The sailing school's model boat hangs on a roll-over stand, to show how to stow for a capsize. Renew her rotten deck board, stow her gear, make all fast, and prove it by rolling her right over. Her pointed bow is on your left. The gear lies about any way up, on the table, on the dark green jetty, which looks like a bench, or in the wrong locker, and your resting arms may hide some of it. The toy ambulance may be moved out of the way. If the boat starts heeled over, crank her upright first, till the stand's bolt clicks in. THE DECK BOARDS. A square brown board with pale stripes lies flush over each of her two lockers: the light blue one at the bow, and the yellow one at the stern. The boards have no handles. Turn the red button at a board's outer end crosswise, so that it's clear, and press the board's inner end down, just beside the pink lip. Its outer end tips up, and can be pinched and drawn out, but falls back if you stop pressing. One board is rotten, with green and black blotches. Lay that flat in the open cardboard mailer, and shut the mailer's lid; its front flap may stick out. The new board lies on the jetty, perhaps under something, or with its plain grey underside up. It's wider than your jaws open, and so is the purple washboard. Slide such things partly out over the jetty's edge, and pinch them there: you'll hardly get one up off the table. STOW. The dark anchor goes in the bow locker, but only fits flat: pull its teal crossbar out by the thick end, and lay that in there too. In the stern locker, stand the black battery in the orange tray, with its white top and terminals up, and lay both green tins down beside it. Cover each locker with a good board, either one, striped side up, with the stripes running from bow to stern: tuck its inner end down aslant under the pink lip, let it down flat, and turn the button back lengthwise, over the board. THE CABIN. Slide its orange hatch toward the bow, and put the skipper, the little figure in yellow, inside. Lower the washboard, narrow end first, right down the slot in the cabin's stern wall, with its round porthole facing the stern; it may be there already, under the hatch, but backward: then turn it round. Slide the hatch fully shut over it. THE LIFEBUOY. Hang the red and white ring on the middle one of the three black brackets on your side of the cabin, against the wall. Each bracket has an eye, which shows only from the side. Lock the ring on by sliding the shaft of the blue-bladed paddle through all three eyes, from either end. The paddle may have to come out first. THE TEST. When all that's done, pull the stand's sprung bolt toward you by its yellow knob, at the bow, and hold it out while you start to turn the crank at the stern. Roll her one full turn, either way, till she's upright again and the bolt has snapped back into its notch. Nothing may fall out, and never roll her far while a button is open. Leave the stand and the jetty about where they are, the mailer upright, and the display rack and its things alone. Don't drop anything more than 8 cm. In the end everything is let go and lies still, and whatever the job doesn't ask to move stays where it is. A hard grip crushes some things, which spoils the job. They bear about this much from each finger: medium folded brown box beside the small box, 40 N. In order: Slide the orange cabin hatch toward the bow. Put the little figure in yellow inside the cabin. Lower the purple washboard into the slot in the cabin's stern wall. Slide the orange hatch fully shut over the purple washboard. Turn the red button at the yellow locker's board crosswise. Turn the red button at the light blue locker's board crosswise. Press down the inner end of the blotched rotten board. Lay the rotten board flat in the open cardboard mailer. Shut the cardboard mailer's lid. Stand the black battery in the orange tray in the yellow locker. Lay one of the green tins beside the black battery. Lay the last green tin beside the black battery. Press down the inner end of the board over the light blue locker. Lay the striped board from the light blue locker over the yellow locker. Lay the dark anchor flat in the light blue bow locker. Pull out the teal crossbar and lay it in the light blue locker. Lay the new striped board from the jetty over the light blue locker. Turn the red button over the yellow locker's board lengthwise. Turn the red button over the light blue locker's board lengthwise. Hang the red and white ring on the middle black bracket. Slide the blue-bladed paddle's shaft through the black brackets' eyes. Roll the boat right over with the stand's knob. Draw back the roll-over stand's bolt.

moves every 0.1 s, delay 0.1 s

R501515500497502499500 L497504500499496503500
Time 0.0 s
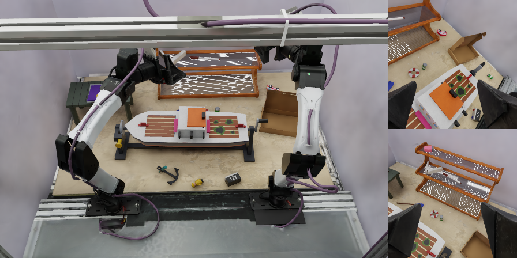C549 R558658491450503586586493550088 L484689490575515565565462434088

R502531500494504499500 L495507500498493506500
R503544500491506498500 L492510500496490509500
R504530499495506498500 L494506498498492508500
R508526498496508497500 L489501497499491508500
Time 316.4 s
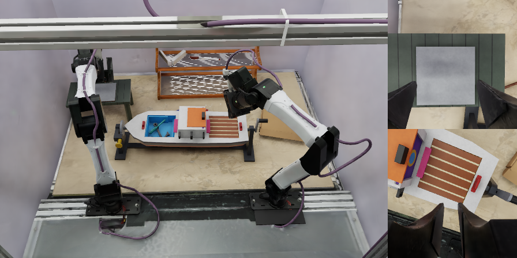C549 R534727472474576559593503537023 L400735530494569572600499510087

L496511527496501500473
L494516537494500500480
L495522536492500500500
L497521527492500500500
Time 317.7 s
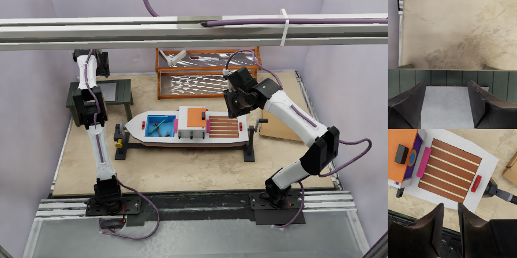C549 R534727472474576559593503537023 L394744548492575566599500512060

L507523501
L507517502
L507506503
L507500504
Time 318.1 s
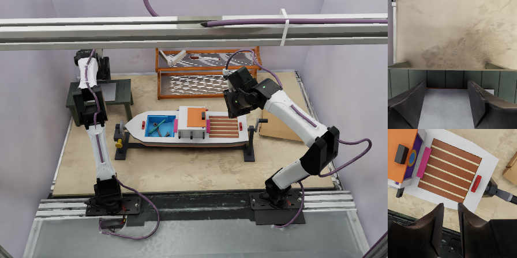C549 R534727472474576559593503537023 L394750547493577563599500512060

L507501502
L507502501
L507502501
L507501500
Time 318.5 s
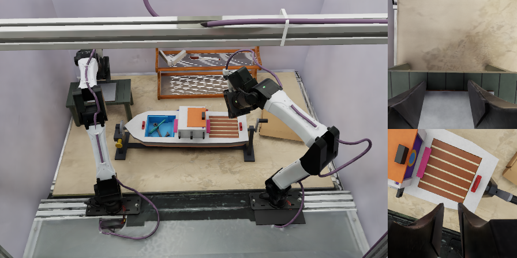C549 R534726472474576559593503537023 L394750548493577564599500512060

L507499500
L506499499
L506499498
L505499497
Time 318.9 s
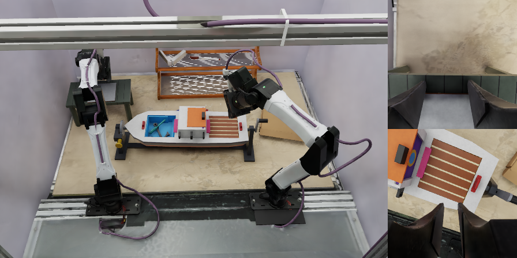C549 R534726472474576559593503537023 L395750549492576565599500511060

L504499496
L503499496
L502500496
L501499497
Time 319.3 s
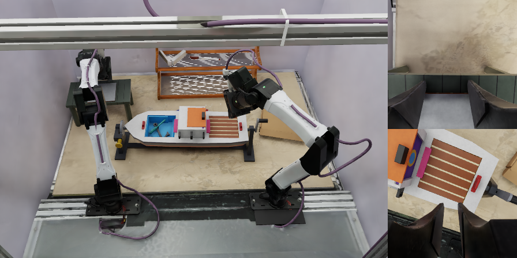C549 R534726472474576559593503537023 L395750549492575565599501511060

L501499497
L501499497
L500499497
L500499497
L500499498
